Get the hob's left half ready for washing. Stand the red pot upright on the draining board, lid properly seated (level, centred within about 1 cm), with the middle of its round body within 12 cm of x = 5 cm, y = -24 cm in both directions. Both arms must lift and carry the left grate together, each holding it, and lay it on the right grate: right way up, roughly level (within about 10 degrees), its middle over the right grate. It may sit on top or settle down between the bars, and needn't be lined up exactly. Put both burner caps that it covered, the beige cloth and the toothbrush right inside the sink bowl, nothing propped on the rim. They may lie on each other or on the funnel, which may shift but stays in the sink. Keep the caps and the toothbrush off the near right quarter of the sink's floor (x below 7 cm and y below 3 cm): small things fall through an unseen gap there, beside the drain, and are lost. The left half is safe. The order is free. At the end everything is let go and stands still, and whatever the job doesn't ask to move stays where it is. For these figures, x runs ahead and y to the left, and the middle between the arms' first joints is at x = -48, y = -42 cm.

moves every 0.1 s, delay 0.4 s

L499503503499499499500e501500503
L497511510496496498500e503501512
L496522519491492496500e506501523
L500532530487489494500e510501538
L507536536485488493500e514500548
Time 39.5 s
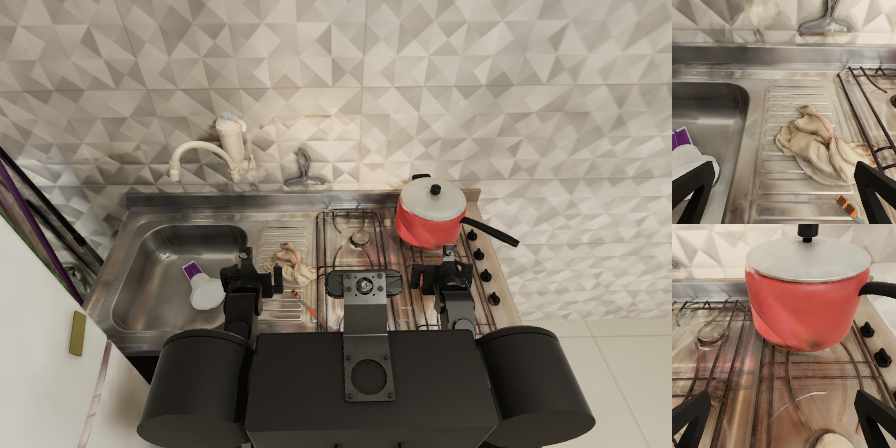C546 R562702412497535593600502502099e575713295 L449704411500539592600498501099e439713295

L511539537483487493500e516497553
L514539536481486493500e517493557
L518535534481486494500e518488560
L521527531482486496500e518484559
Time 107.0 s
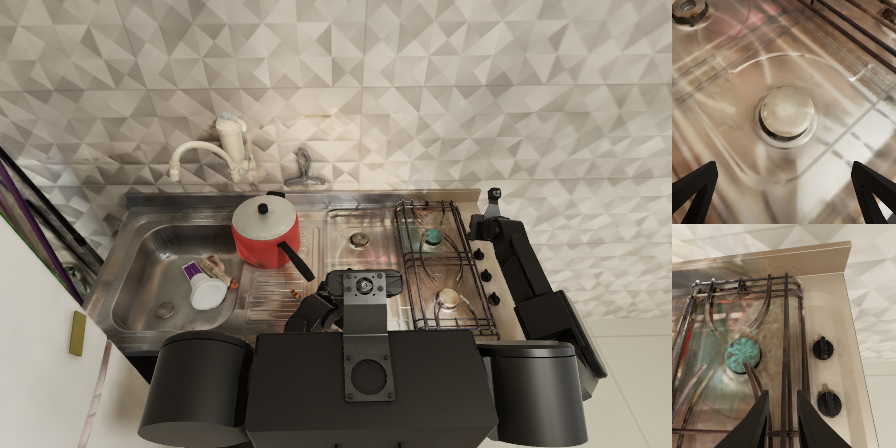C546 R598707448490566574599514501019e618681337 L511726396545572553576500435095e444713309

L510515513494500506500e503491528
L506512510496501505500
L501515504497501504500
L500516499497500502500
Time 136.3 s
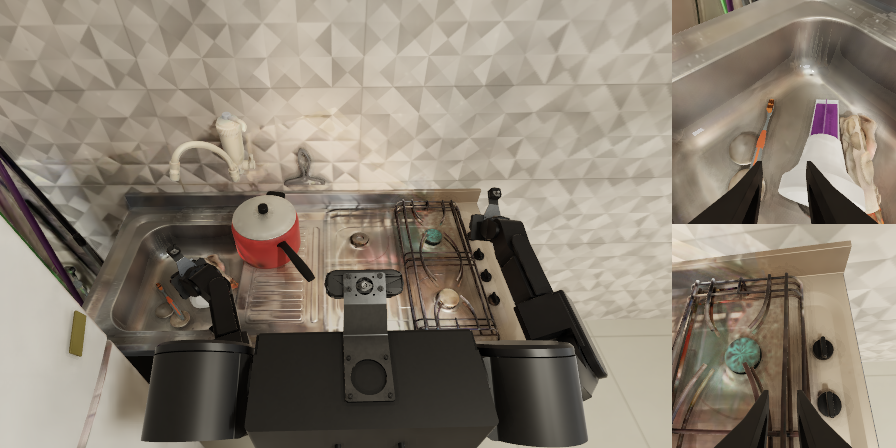C546 R598707448490566574599514501019e618681337 L389730422437558552564500577031e440709325

hold
hold
hold
hold
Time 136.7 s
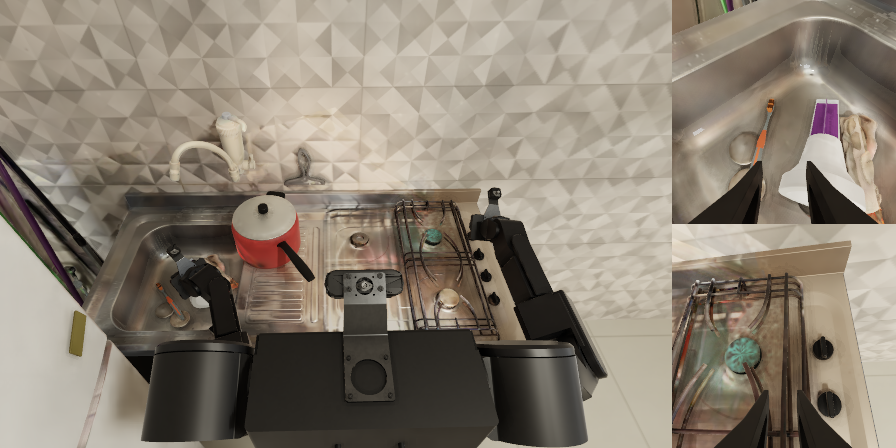C546 R598707448490566574599514501019e618681337 L389730422437558552564500577031e440709325

hold
hold
hold
hold
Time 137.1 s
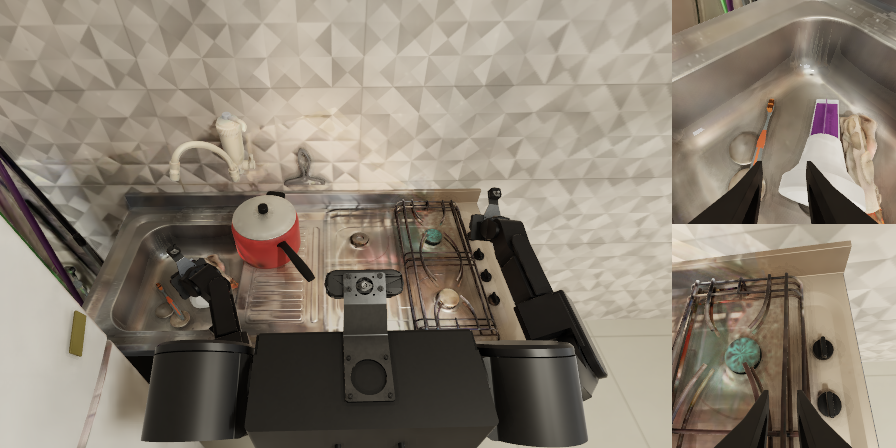C546 R598707448490566574599514501019e618681337 L389730422437558552564500577031e440709325

done
